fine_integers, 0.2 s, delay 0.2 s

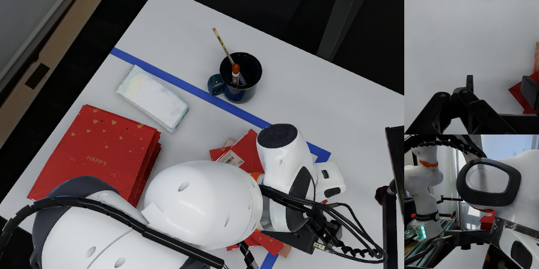R 341 -388 102, -28 -37 -89, 38 80 -45, 62. Camera 50 -183 1251, 40 5 -91, 12 -99 0
34122,-38824,10177,-6693,-27955,6423,6162

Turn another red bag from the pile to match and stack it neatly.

34772,-40193,7180,-8524,-27634,6781,6154
